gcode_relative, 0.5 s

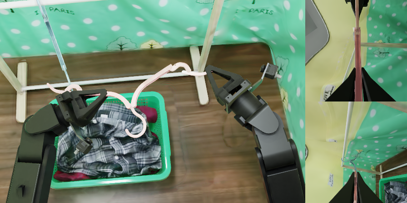R 460 -122 409, 85 52 -1, 13 -22 -97, 4. L 462 124 352, 29 -92 25, 13 -22 -97, 9. Camera 89 59 1156, 39 -5 -92, -14 -99 0

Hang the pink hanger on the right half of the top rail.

T1 G91 G1 X48.7 Y17.5 Z1.4 A0.0 B0.0 C-0.2 S0.0
T2 G91 G1 X1.5 Y2.9 Z0.5 A0.0 B0.0 C0.0 S0.0
